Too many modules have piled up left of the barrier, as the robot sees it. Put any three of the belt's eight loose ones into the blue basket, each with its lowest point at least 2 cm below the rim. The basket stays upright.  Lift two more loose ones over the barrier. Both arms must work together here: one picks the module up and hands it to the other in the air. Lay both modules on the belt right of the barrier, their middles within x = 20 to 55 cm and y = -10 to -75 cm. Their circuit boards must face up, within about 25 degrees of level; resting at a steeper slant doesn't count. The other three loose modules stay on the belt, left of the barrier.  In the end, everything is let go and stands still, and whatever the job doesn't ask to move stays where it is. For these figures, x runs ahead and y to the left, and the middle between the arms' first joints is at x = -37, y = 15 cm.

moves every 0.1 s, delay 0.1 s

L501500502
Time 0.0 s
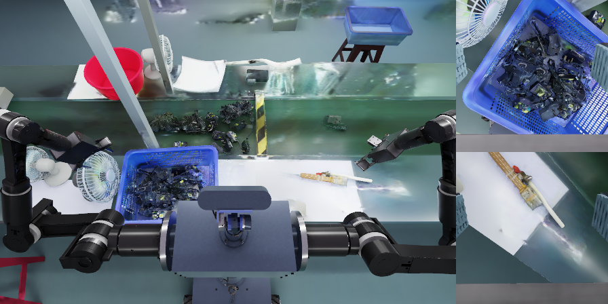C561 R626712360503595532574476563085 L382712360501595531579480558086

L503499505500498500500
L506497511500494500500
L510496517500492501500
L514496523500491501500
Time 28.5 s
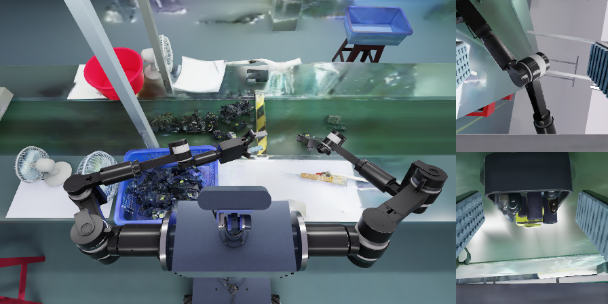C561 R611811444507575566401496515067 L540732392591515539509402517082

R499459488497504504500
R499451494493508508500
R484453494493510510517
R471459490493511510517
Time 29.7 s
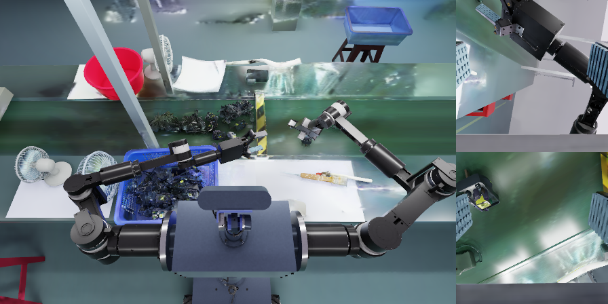C561 R589776431499589546414476544081 L540732392591515539509402517082

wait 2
L491498511502497502500
L466494542506491507500
L431483575510483513500
L398469593511476517500
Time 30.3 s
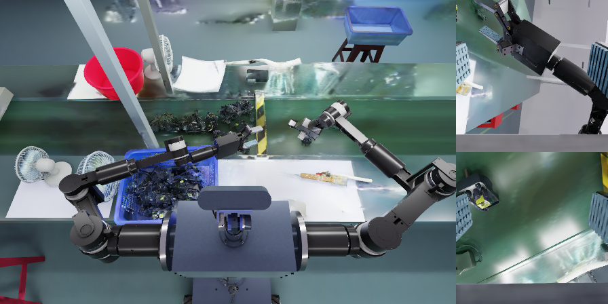C561 R589776431499589546414476544081 L530730403585519548516402511082

L376454590512473519500
L367443572509473517500
L370439548507476514500
L388444524504481511500
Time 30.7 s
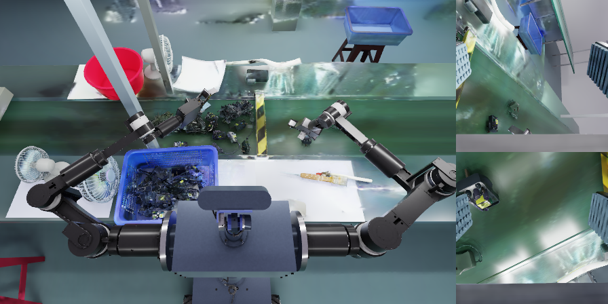C561 R589776431499589546414476544081 L477710438553528580540408506082

L416456508502487507500
L451473500501493503500
L482490499500497501500
L496498500
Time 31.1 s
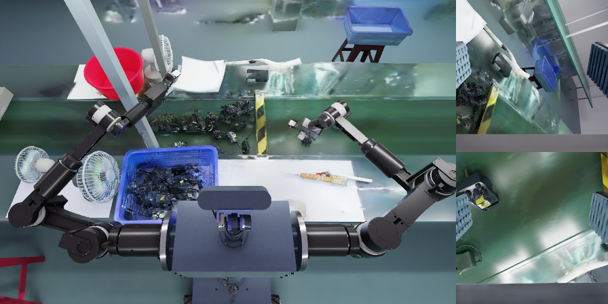C561 R589776431499589546414476544081 L446694442536530588547412511082

L500500500
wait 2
R497502500499501501500
R489508499496504504500
R479516498493507509500
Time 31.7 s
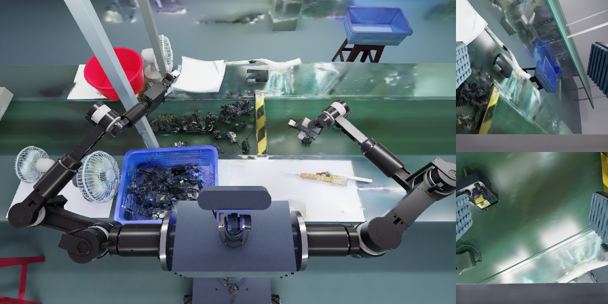C561 R589777432499589546415475546081 L446694442536530588547412511082

R468523497490510514500
R459527496487514517500
R451527495485516518500
R444525494484517519500
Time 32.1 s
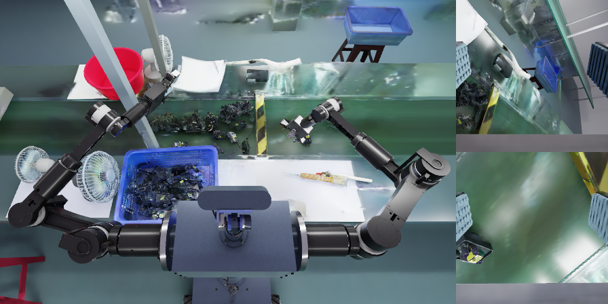C561 R574786431486594532431467565081 L446694442536530588547412511082

R440523494483519520500
R439520495482519520500
R440516496483519519500
R443511497484518517500
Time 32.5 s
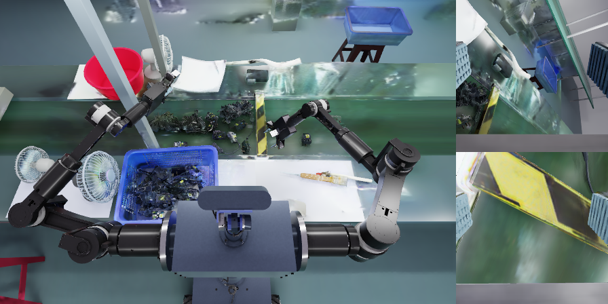C561 R549795429464592515464471589081 L446694442536530588547412511082

R450508498485516514500
R459505498487514512500
R469503499491510509500
R482502500495506505500
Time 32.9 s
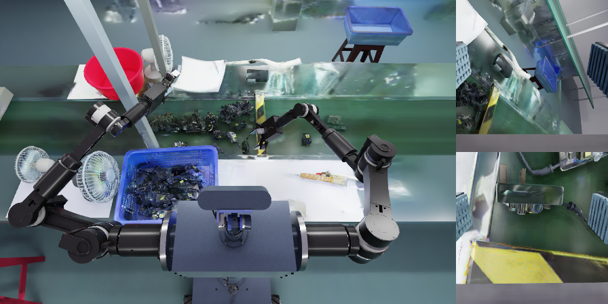C561 R530798429448585507491486599081 L446694442536530588547412511082

R493501499498502502500
hold
hold
hold
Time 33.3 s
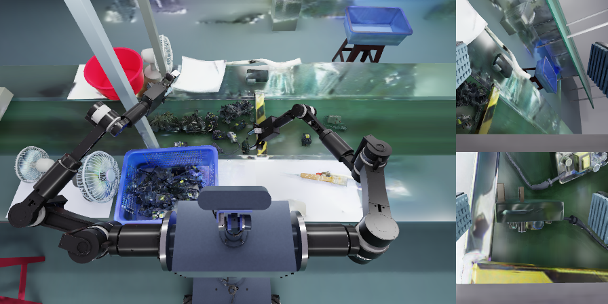C561 R527798429446584507495489599081 L446694442536530588547412511082

hold
R498508501
R494523502
R492526500500501500500
R495513498
R499503499
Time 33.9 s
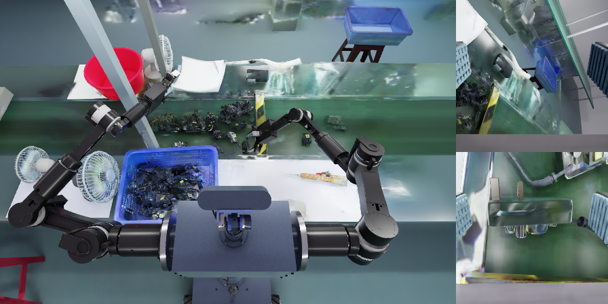C561 R524806429446584507496489599081 L446694442536530588547412511082

hold
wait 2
R498503501
R497506501
R497505500
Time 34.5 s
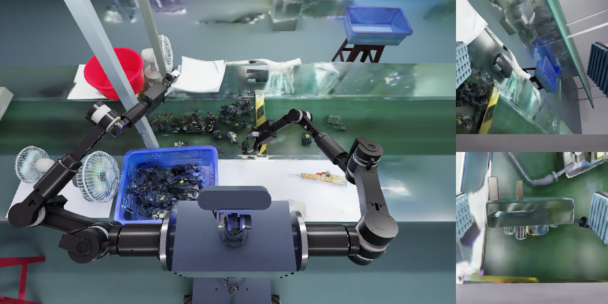C561 R524807429446584507496489599081 L446694442536530588547412511082

R497505501
R497505501
R497504500
R497504500
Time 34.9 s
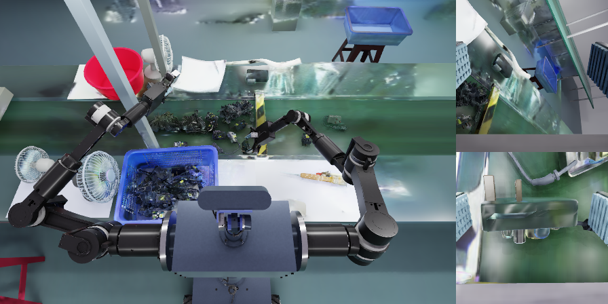C561 R523809429446584507496489599081 L446694442536530588547412511082

R498503500
R498503500
R498503500
R498503500
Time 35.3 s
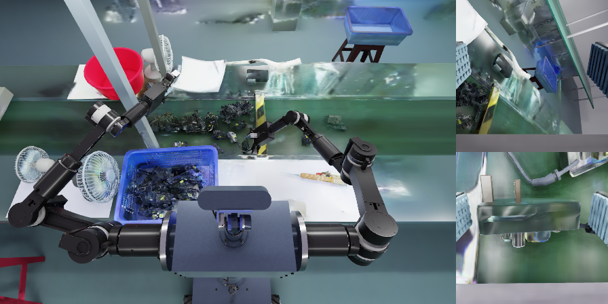C561 R522811430446584507496489599081 L446694442536530588547412511082

R498502500
R498502500
R498502500
R498502500
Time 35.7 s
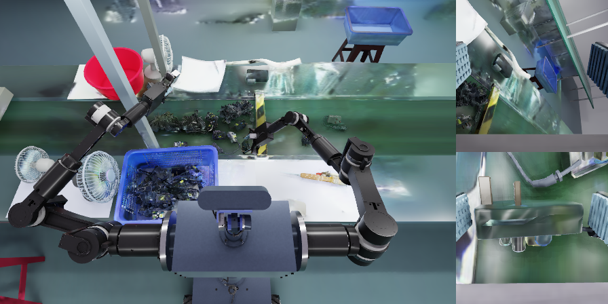C561 R521812430446584507496489599081 L446694442536530588547412511082

R499502500
R499502500
R498502500
R498502500
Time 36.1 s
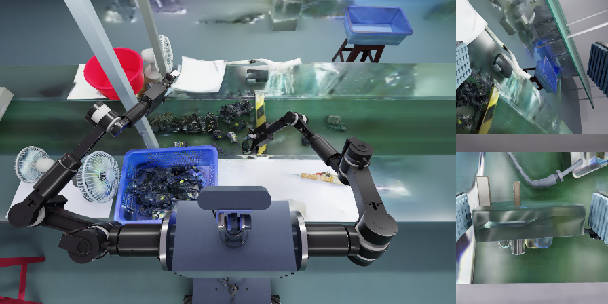C561 R521813430446584507496489599081 L446694442536530588547412511082

R499502500
R498502500
R498502500
hold
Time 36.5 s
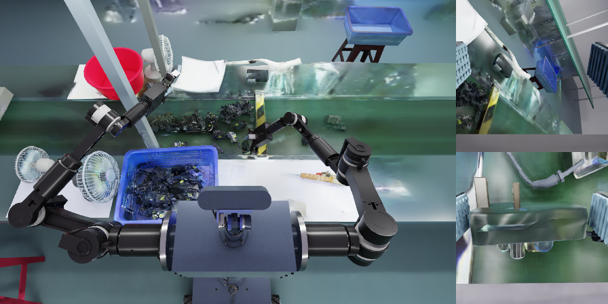C561 R520814430446584507496489599081 L446694442536530588547412511082

hold
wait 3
R500500500500500500494
R500500500500500500494
R500500500500500500489
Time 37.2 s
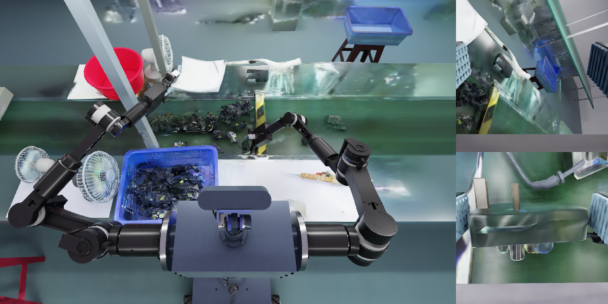C561 R520814430446584507496489599079 L446694442536530588547412511082

R500500500500500500489
R500500500500500500489
R500500500500500500494
R500500500500500500494
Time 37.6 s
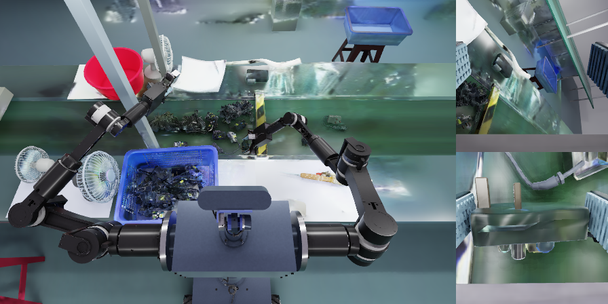C561 R520814430446584507496489599075 L446694442536530588547412511082

R500496499500500500494
R499492499499500500504
R500486500
R500480501
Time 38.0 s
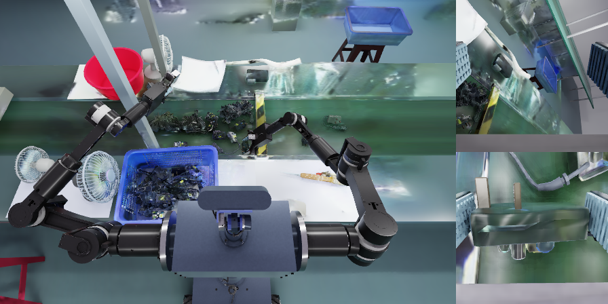C561 R520812429446584506496490599075 L446694442536530588547412511082

R501473503
R503468506
R504463512
R505459517
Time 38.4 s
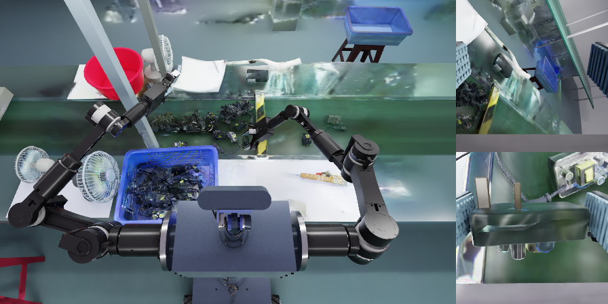C561 R521800431446584506496490599075 L446694442536530588547412511082

R505455518
R504452516
R503450512
R501449509
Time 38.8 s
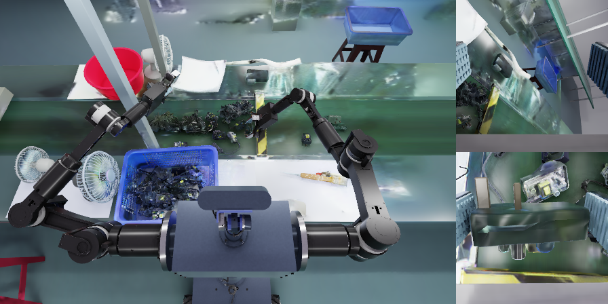C561 R523778438446584506496490599075 L446694442536530588547412511082

R498448503
R494448496
R487453487
R482458482
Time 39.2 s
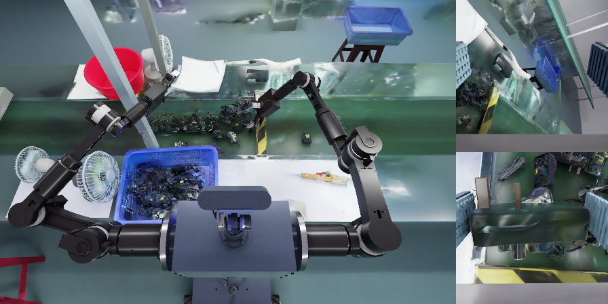C561 R521759437446584506496491599075 L446694442536530588547412511082

R477464476
R473469472
R472470471
R472470471
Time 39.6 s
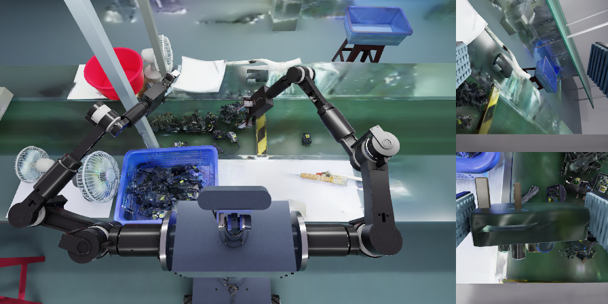C561 R510744426446584506496491600075 L446694442536530588547412511082

R472470471
R472470471
R471470471
R470470470
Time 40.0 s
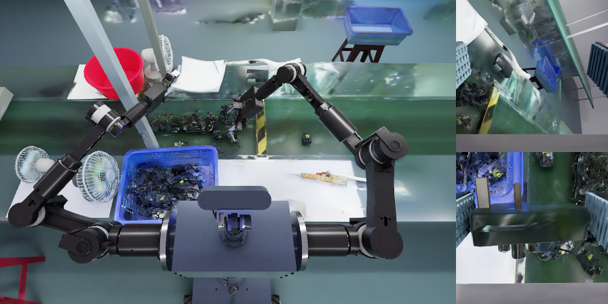C561 R498732413446584506497491600075 L446694442536530588547412511082

R477478477
R484484484
R493492492
R499498498
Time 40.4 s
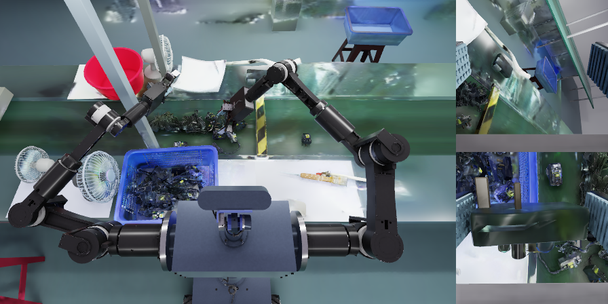C561 R489723404446584506496490599075 L446694442536530588547412511082

hold
hold
R477502484501495503500
R429507445501484509500
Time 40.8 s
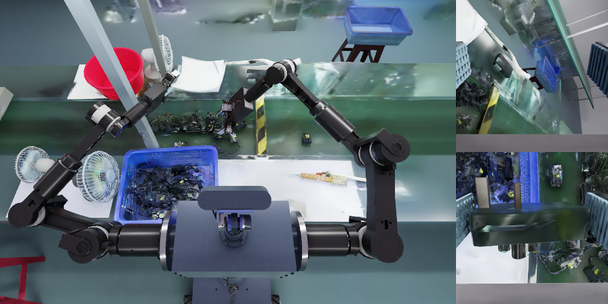C561 R487723403445583506495489599075 L446694442536530588547412511082

R402508411500477514500
R425505420499483512500
R470502464499493505500
R495500495
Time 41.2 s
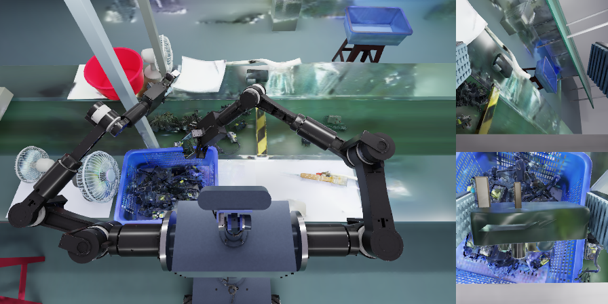C561 R456724374433573491472487595075 L446694442536530588547412511082

hold
hold
hold
hold
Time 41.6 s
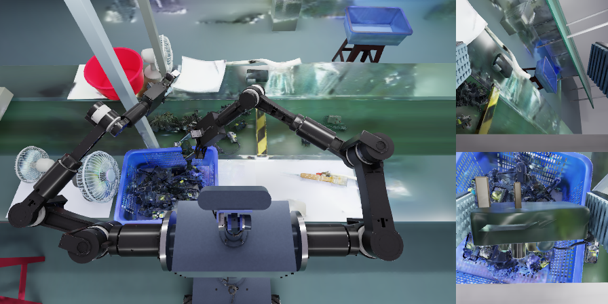C561 R455724374433573490472487595075 L446694442536530588547412511082

hold
R498508501
R491530504499501500500
R482557505499502499500
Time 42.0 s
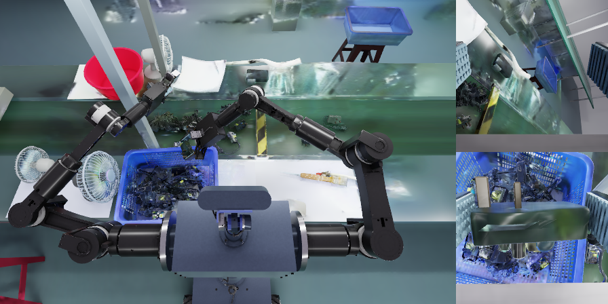C561 R454728375432573490472487595075 L446694442536530588547412511082

R476578500
R471589489
R469590478
R469583468
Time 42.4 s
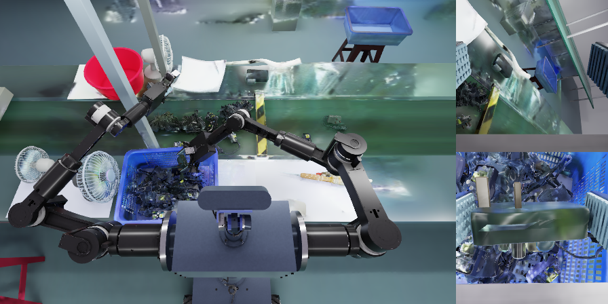C561 R444761374433574492474487596075 L446694442536530588547412511082

R471568464500499500500
R476549467500498501500
R486528478
R495510491
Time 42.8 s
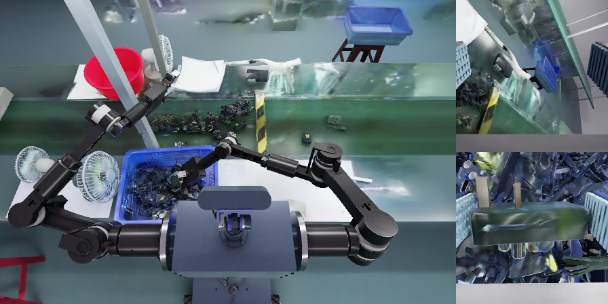C561 R433787361433573491472487595075 L446694442536530588547412511082

R499502498
hold
hold
hold
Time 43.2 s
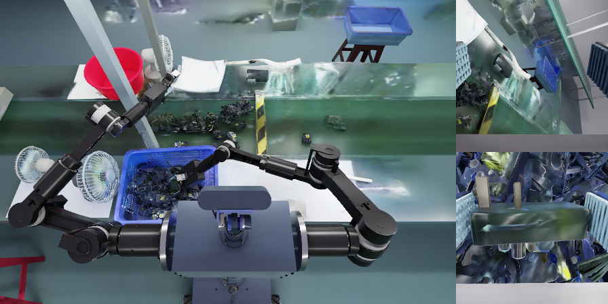C561 R432789359432573490472487595075 L446694442536530588547412511082

R500501500
R500502500
R500502500
R500502500
R500503500499500501500
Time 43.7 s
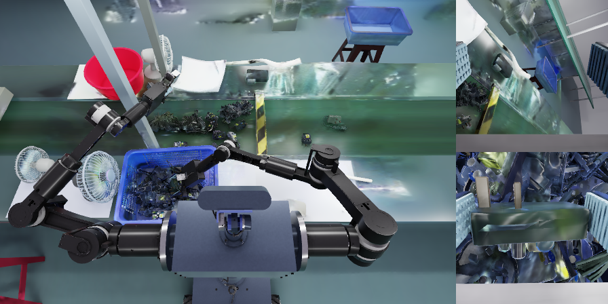C561 R432789360433573490472487595075 L446694442536530588547412511082

R500502500
R500502499
R500502500
R500502500
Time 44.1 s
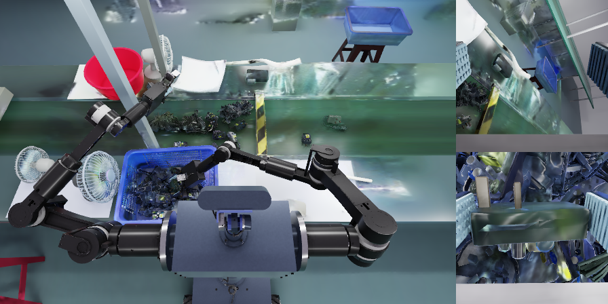C561 R432790360432573490472487595075 L446694442536530588547412511082

R500503500
R500503500
hold
R500502499
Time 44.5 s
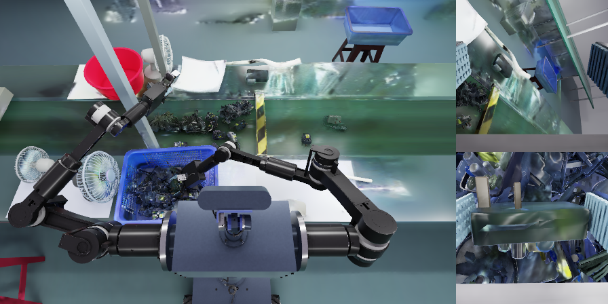C561 R432791360432573490472487595075 L446694442536530588547412511082

R500502499
R500502500
R500503500
R500503500
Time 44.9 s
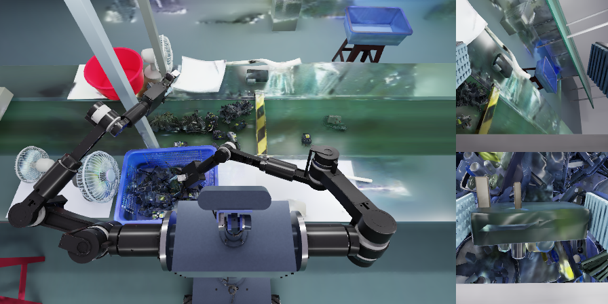C561 R432791360432572490472487595075 L446694442536530588547412511082

hold
R500502500
R500502500
R500500500
